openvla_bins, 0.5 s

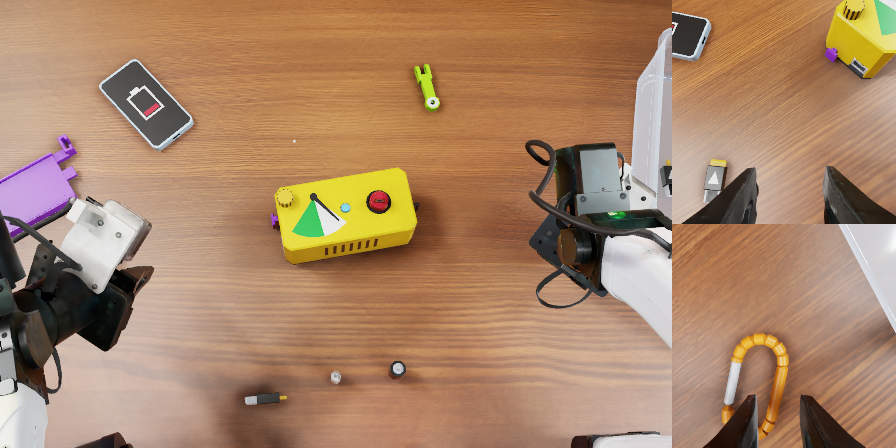R 291 30 921, 21 4 98, 77 61 -19, 20. L -213 44 776, 33 -28 90, 85 51 -15, 30. Camera 906, 1 -31 -95

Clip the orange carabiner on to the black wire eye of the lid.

129 128 135 128 128 128 53 128 128 128 128 128 128 80
